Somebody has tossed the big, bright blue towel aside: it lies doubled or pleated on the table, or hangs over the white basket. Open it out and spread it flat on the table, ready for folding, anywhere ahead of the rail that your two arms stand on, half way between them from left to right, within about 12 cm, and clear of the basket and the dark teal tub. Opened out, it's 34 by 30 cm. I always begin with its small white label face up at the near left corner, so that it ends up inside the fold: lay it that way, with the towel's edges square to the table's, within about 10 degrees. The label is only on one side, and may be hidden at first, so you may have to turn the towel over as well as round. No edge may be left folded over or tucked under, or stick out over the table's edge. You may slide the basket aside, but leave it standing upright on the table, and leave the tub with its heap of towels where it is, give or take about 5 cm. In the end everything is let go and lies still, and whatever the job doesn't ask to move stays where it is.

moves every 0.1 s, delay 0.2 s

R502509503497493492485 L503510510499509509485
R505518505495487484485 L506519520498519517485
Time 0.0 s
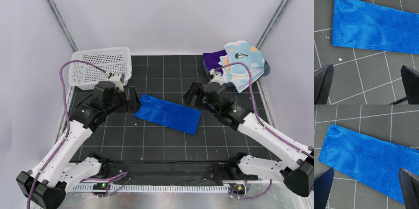C560 R538680367475552582593538504086 L470678359538559571592466478087

R506526507493480477474 L509527529497527525474
R507526509492476473484 L512525534497533528484
R505520509493473473474 L512518534500537527474
R504515510494472473484 L512511533502539526484
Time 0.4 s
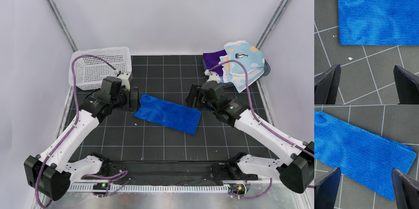C560 R540688368475562575596525511063 L471688364536570561593480468063

R505516510494470476489 L512512533502541522489
R506518509493469478500 L512517532500542520500
R507519509492468481500 L512520530499544517500
R506518509492467482500 L512520530498544515500
